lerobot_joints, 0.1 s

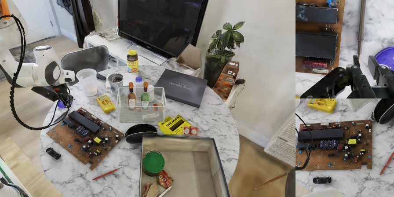R joints 29 32 3 -130 -11 164 34, 430 289 45, 1 0 -100, -12 99 0, 22. Camera 133 -471 745, 60 42 -68, 59 -80 3
{"j1.pos": 29.3, "j2.pos": 31.8, "j3.pos": 2.9, "j4.pos": -130.4, "j5.pos": -10.5, "j6.pos": 164.3, "j7.pos": 34.3, "grip.pos": 25}

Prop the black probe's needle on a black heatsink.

{"j1.pos": 29.4, "j2.pos": 31.8, "j3.pos": 2.9, "j4.pos": -130.4, "j5.pos": -10.5, "j6.pos": 164.1, "j7.pos": 34.3, "grip.pos": 25}
